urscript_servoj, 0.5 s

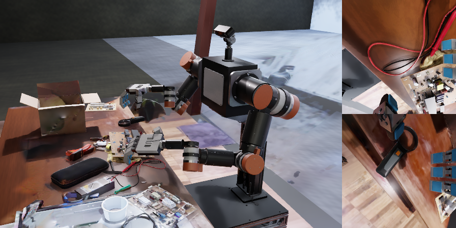R joints 128 -86 30 99 -54 -108 -116, 518 -432 108, 0 0 -100, -32 95 0, 82, tips -101 -51 144, -127 -151 145, -99 -168 142, -70 -181 139. L joints -113 -76 -74 80 -76 -36 -151, 582 156 63, -38 -33 -86, 92 -20 -33, 125, tips -103 41 146, -145 186 137, -117 205 135, -85 217 135. Torso joints 493. Base. Head 0 40. Camera 1057 1641 838, -34 -87 -34, -93 36 0
servoj([2.2323, -1.5003, 0.5205, 1.7316, -0.9424, -1.8924, -2.0228]) # right
rq_move(108) # right
set_thumb([-0.101, -0.051, 0.144]) # right
set_index([-0.127, -0.151, 0.145]) # right
set_middle([-0.099, -0.168, 0.142]) # right
set_ring([-0.070, -0.181, 0.139]) # right
servoj([-1.9801, -1.3307, -1.2977, 1.4006, -1.3278, -0.6252, -2.6328]) # left
rq_move(36) # left
set_thumb([-0.103, 0.041, 0.146]) # left
set_index([-0.145, 0.186, 0.137]) # left
set_middle([-0.117, 0.205, 0.135]) # left
set_ring([-0.085, 0.217, 0.135]) # left
set_torso([0.493])
set_base([0.000, 0.000, 0.0000])
set_head([0.0003, 0.6977])

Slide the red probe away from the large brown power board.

rq_move(104) # right
set_thumb([-0.101, -0.052, 0.143]) # right
set_index([-0.126, -0.150, 0.145]) # right
set_middle([-0.099, -0.167, 0.142]) # right
set_ring([-0.069, -0.181, 0.139]) # right
servoj([-1.9452, -1.3461, -1.3536, 1.4355, -1.3049, -0.6691, -2.6245]) # left
set_middle([-0.117, 0.206, 0.135]) # left
set_ring([-0.084, 0.217, 0.135]) # left
set_base([0.000, 0.000, 0.0002])
